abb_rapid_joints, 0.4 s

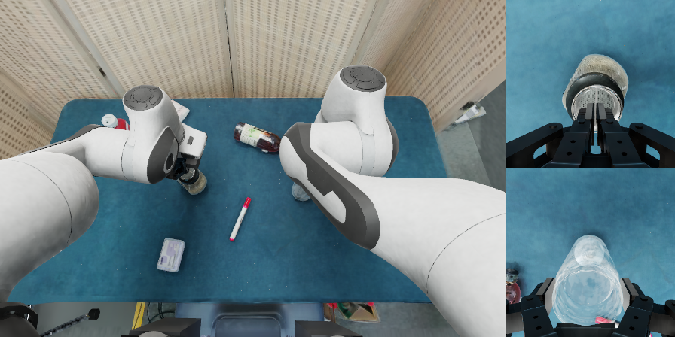R joints -15 -4 23 -135 4 130 50, 479 -176 207, -4 2 -100, -100 -1 4, 58. L joints -4 6 -3 -136 1 142 48, 502 186 138, 0 1 -100, -98 19 0, 3. Camera 193 -20 870, 39 1 -92, 2 -100 0
T_ROB_R: MoveAbsJ [-14.8,-3.8,23.0,-135.1,3.8,129.7,50.0], vmax, fine, tool0;
T_ROB_R: g_MoveTo 58.2;
T_ROB_L: MoveAbsJ [-3.8,6.3,-3.2,-135.8,1.0,142.0,47.7], vmax, fine, tool0;
T_ROB_L: g_MoveTo 2.8;

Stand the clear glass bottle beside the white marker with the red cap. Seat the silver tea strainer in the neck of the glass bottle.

T_ROB_R: MoveAbsJ [-10.7,-13.4,25.7,-142.6,7.6,130.1,54.1], vmax, fine, tool0;
T_ROB_R: g_MoveTo 18.0;
T_ROB_L: g_MoveTo 0.0;
